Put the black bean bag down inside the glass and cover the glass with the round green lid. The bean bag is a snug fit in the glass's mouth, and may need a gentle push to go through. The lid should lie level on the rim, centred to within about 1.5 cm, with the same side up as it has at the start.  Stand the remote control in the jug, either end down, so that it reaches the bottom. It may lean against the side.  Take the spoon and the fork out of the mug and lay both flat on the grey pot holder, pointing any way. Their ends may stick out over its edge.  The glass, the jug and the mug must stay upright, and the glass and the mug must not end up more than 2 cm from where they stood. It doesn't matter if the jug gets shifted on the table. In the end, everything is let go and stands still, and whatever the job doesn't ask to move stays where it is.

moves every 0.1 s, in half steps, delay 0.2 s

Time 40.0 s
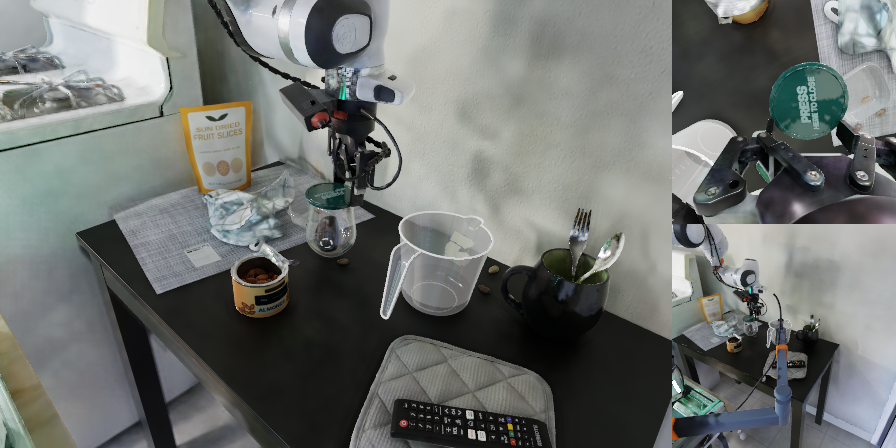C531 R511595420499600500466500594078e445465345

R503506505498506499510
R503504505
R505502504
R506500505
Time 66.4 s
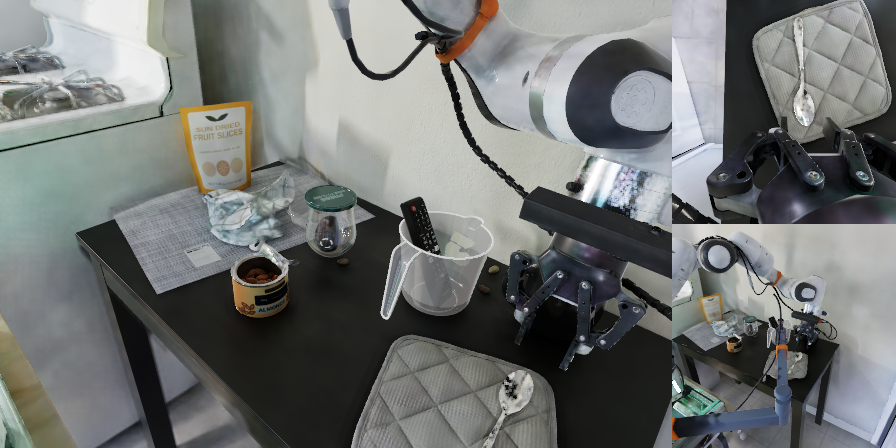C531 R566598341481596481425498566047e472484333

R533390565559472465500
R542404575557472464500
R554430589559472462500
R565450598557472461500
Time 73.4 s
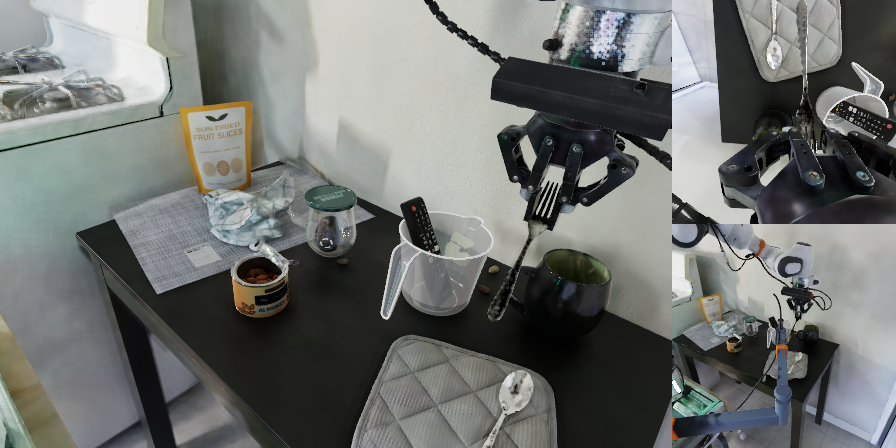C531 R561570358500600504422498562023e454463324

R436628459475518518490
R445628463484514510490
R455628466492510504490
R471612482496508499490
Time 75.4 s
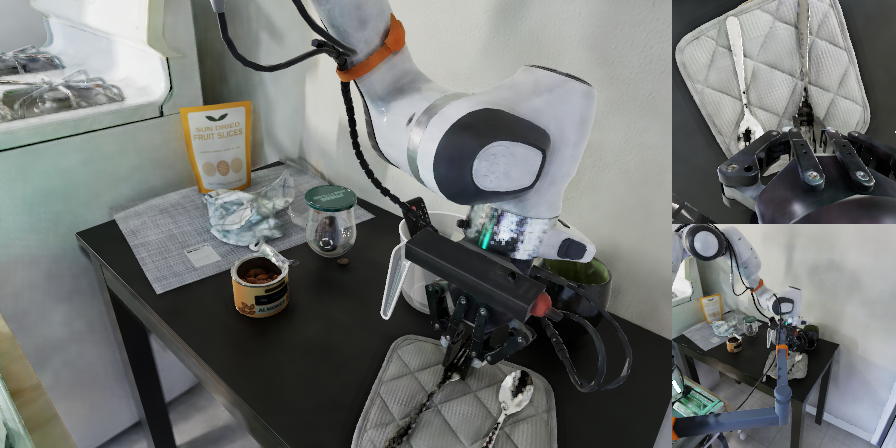C531 R544614346487598486430501571023e465474331

hold
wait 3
R498500499500500503519
R498498499500500503519
R498498499500500503519
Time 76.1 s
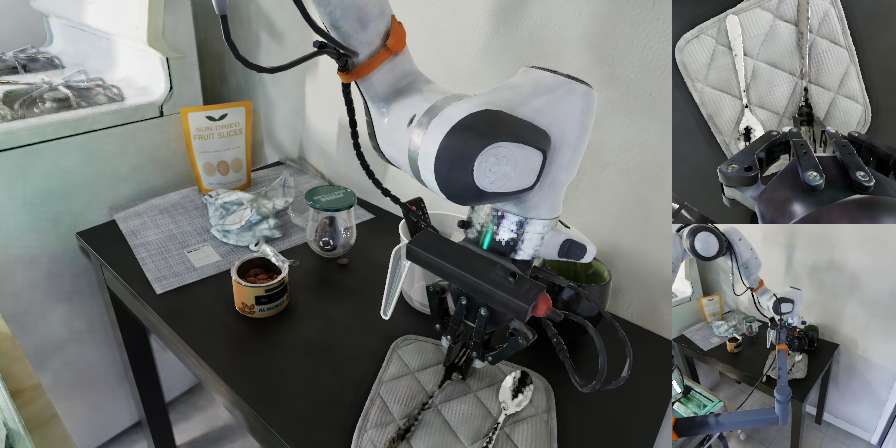C531 R544615346487598486430501571023e465474331

R498500499502500501512
R498478499
R498454499
R498422499502500501540
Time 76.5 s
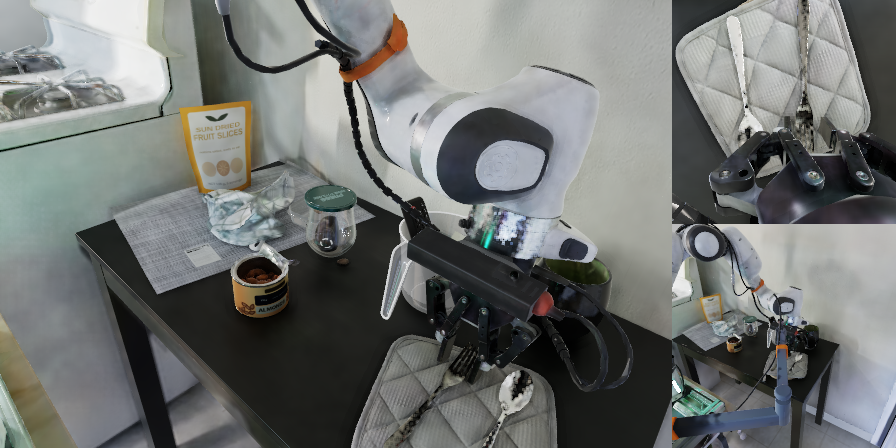C531 R544614346486598485430501571042e465474331

R496396499500500500540
R493372499501500498540
R490360497501498498534
R487370497501498498525
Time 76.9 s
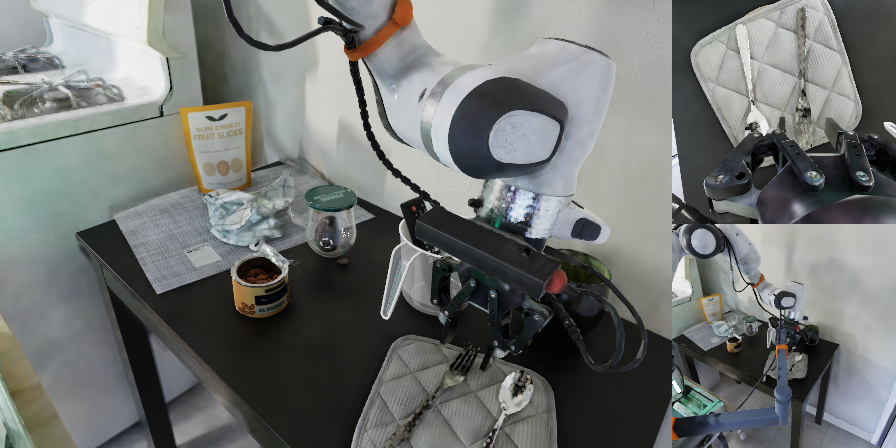C531 R546606346485598485431500572058e462471330

R485384496501498498516
R485426496500496500507
R487460494
R488486496
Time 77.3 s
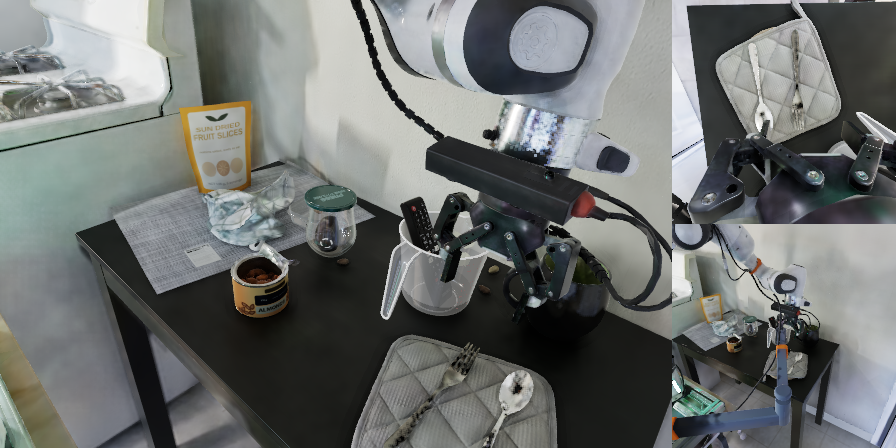C531 R546586346486598486431500573088e455464327

R491496495
R491498495
R493498497
R491498498
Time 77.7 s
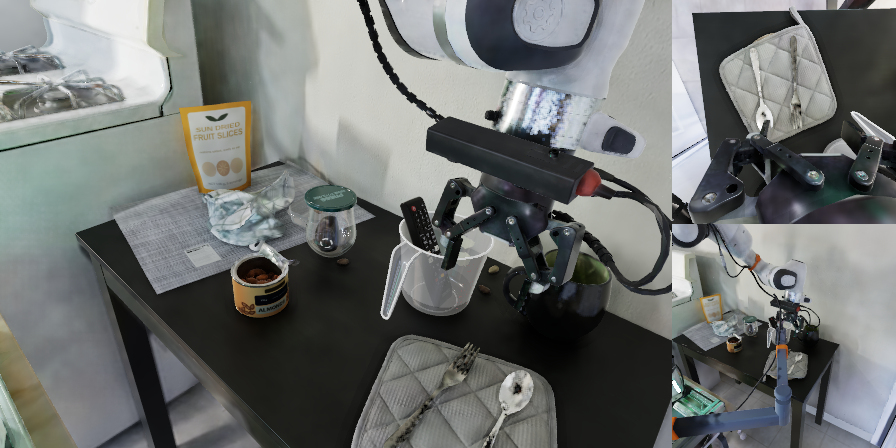C531 R545585346486598486431500572088e453463326

R493498499
R494496501
R496494499
R497496500
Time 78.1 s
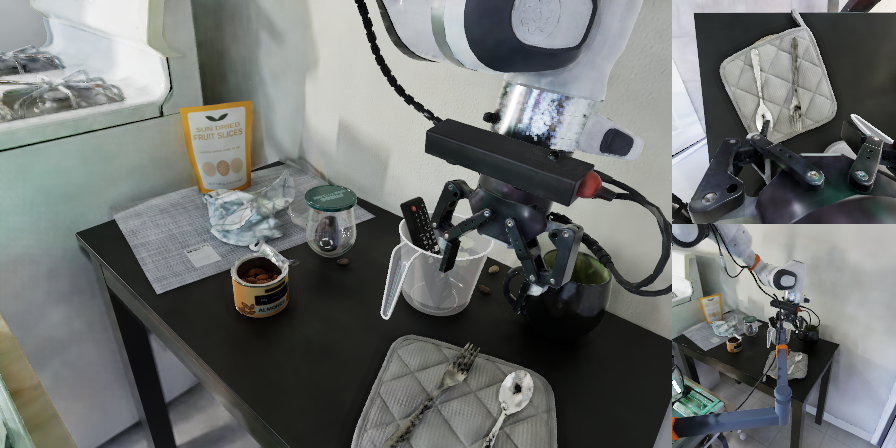C531 R545585346485598485430500571088e453463326

hold
hold
hold
R504502501
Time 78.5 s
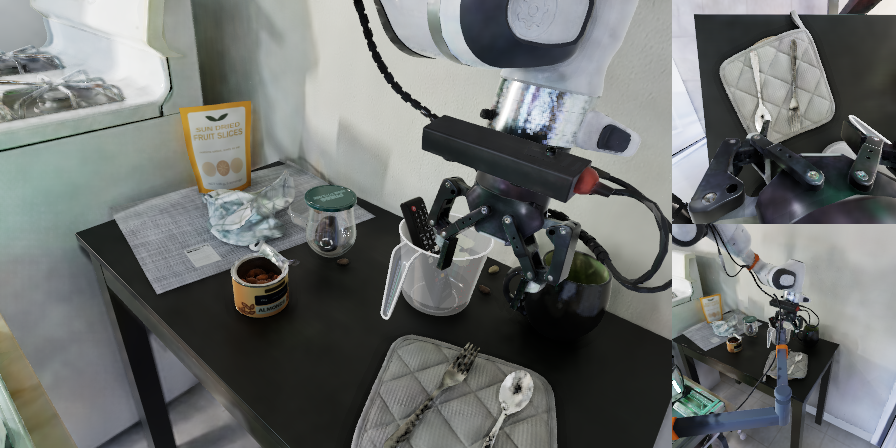C531 R544584346485598486430500571088e452462326

R504502501
R504502501
R504502501
R504502501
R503502500
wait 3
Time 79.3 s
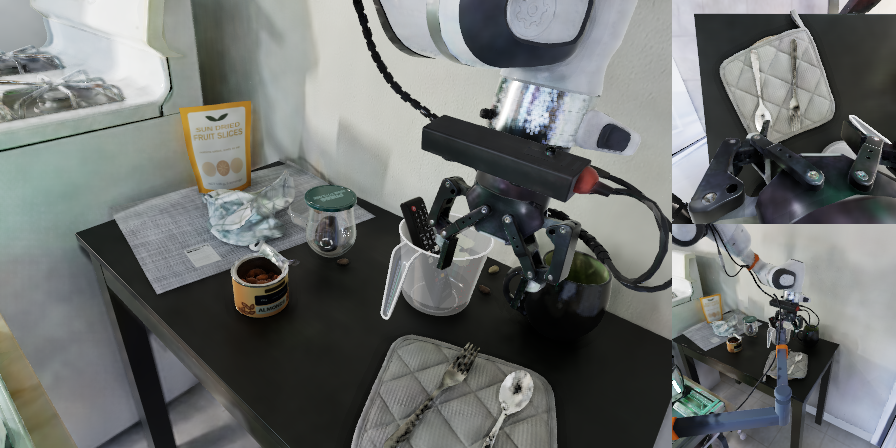C531 R544584346486598486430500571088e452462326

hold
hold
hold
hold
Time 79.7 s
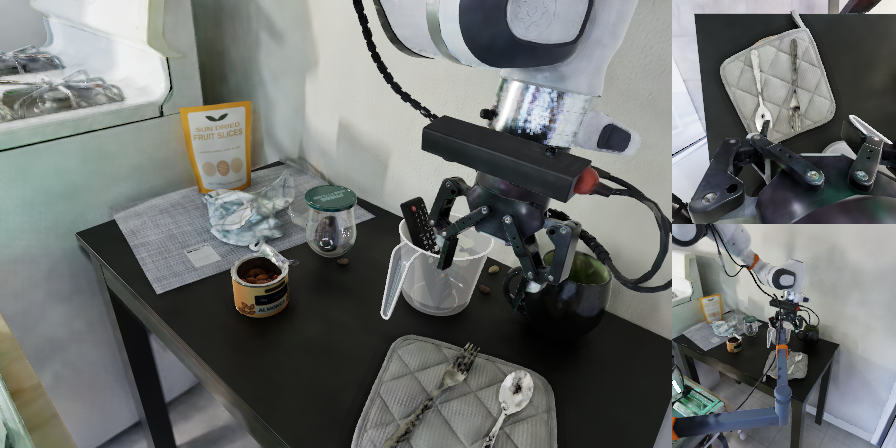C531 R544584346486598486430500571088e452462326

hold
hold
hold
hold
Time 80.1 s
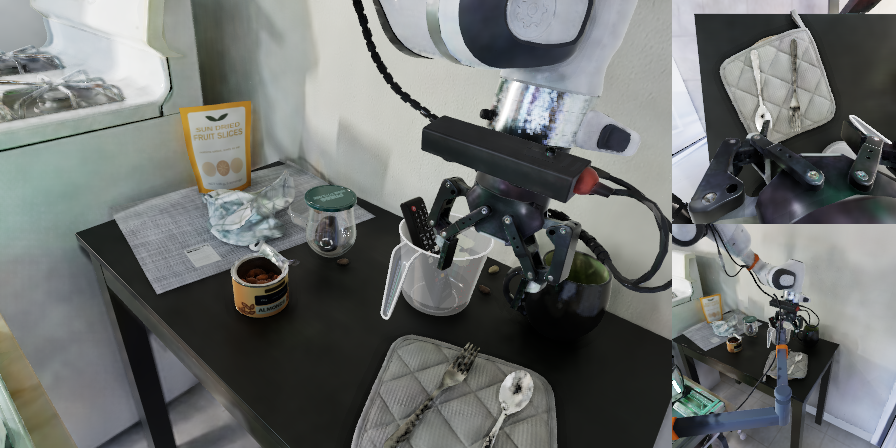C531 R544584346486598486430500571088e452462326

hold
hold
hold
hold
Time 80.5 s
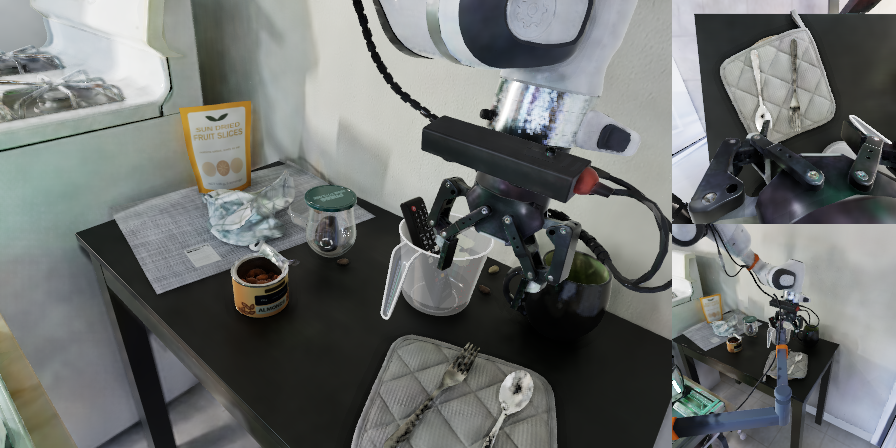C531 R544584346486598486430500571088e452462326

done
